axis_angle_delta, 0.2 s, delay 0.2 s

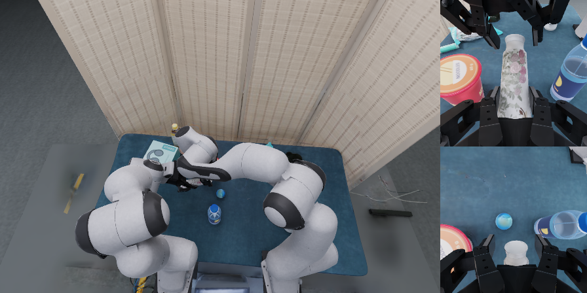R 349 100 199, -21 -34 -92, -98 7 20, 55. L 344 184 164, 5 -80 -60, -100 -6 0, 38. Camera -101 44 1253, 52 2 -85, 4 -100 1

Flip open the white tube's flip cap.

right position: -0.1 -0.1 0.0; rotation: 0.71 0.42 0.56 0.7; gripper: 1.5
left position: 0.0 0.0 0.0; gripper: 0.0
